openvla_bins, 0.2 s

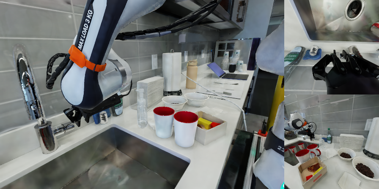R -237 108 545, -31 77 57, -63 28 -72, 33. Camera 354, -4 -95 -31

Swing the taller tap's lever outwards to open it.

129 128 132 128 128 128 98
